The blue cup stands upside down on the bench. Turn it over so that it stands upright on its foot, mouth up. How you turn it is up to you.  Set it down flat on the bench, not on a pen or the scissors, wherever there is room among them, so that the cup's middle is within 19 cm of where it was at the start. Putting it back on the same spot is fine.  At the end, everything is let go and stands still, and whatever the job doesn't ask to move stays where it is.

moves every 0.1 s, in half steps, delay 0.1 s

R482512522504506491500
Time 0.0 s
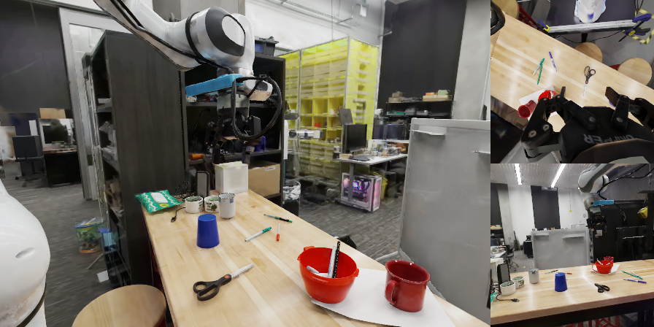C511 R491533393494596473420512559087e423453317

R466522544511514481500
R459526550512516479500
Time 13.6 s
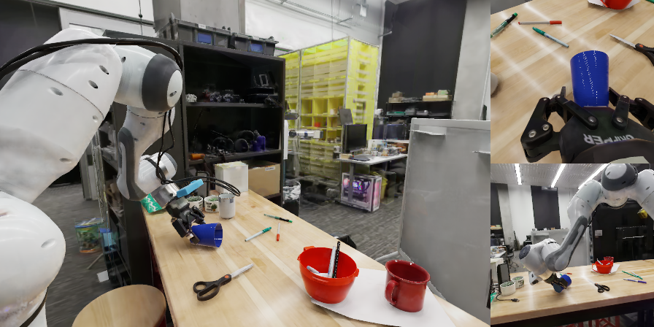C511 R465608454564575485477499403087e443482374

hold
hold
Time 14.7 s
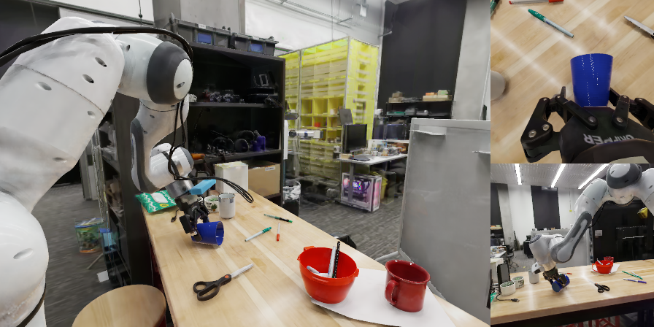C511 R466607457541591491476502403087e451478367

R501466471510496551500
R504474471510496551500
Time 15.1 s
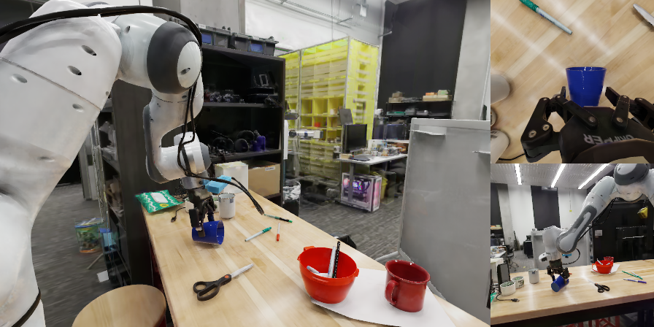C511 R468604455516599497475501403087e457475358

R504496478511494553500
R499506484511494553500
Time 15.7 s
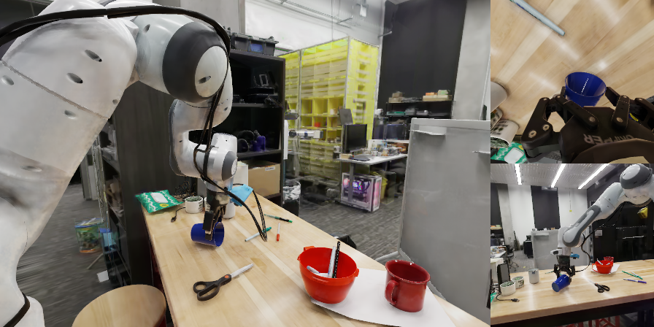C511 R472605451481598504475499403087e470478349

R483512510512496541500
R486506509509494531500
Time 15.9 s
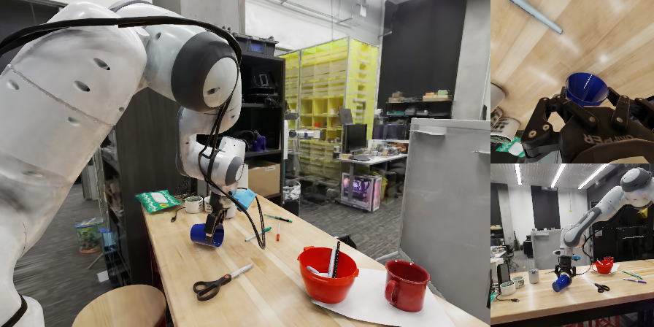C511 R471606451475597506475499403087e473480348

R486500509506494522500
R484492508504494515500
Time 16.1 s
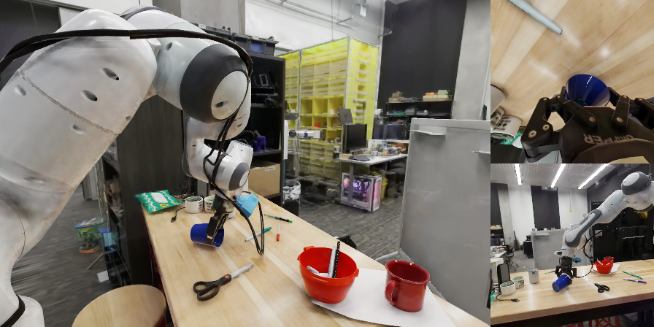C511 R472608451468594508475500403087e477484346

R483488507502494511500
R483484503501494508500
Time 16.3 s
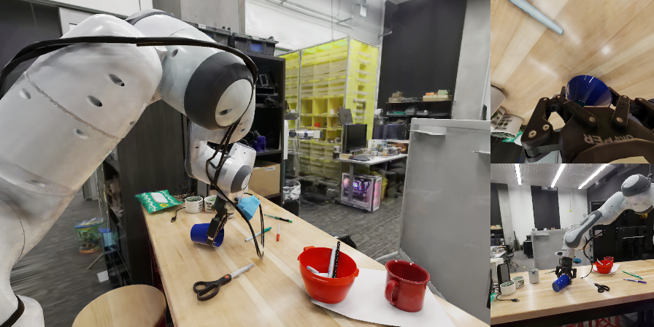C511 R471608452467594509475500403087e478485346

R486486499501494508500
R490488497500496507500
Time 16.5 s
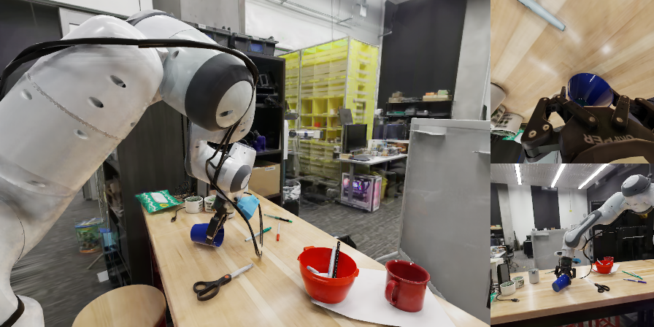C511 R470608452466594509476501403087e478485346

R496494495
hold
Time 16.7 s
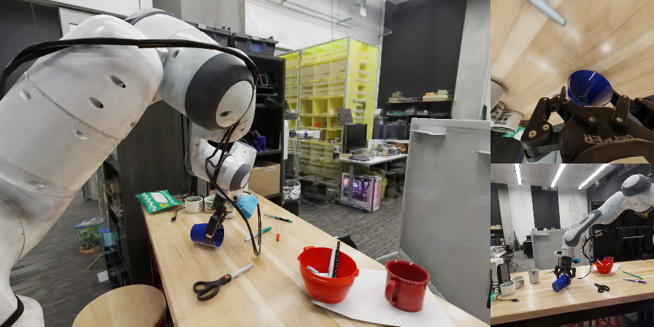C511 R470606452464593509477500403087e479485346

hold
hold
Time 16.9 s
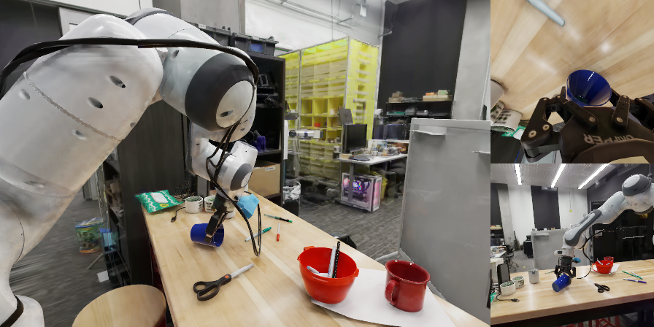C511 R470606452463593508477500403087e479485345

hold
hold
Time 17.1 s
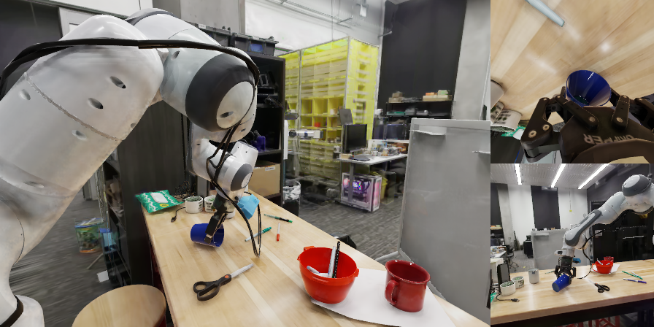C511 R470607452463593508477500403087e479485345

hold
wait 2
R502500501501500498460
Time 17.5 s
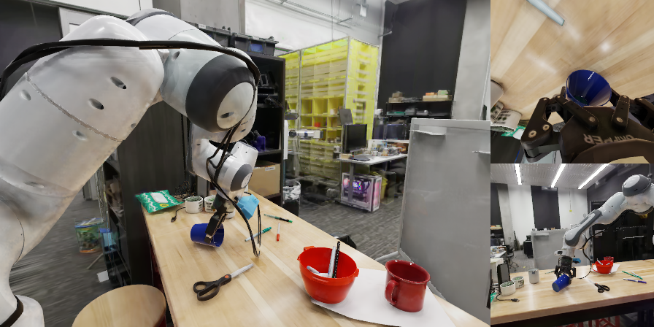C511 R469607452463592508477500403087e479485345

R502500501501500498460
R500500500501500498460
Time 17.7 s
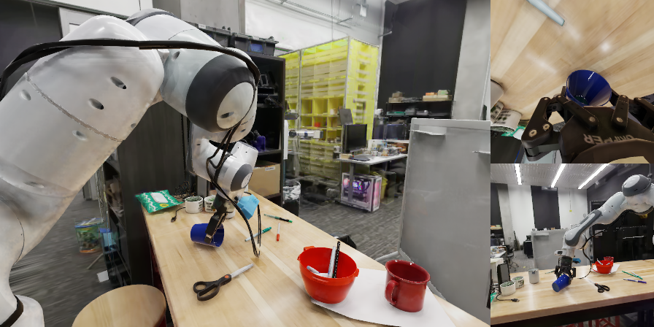C511 R470606452463592509477500403080e479485345

R501498498500500497460
R501498498498500499460
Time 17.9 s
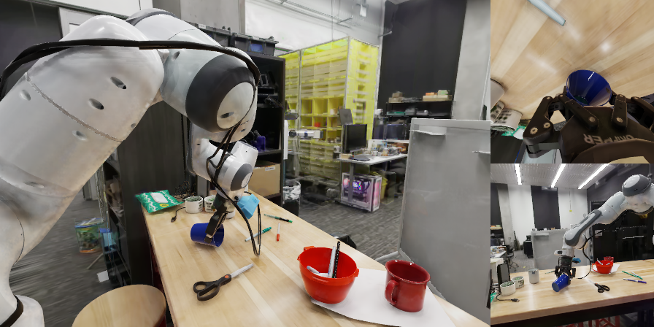C511 R470606452463592509477500403080e479485345

R501498498498500499460
hold
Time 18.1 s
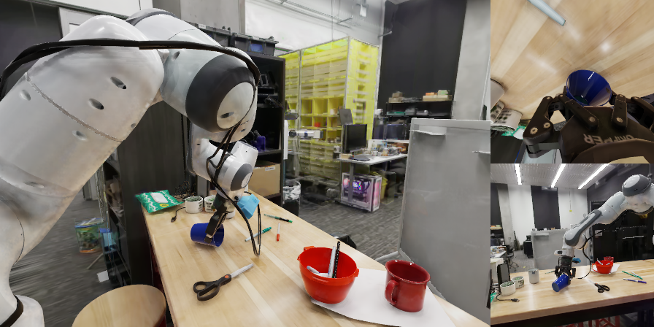C511 R470606452463592508477500403080e479485345

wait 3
R500488500499500494490
R500478500499500492490
R502460497496500478490
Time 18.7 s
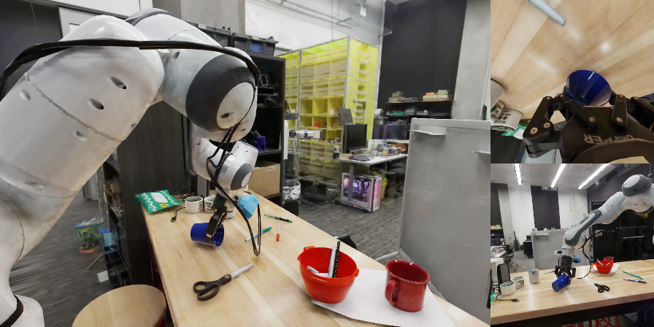C511 R469606452463592508478500403080e479485345

R506444495491500464490
R508440489486502451490
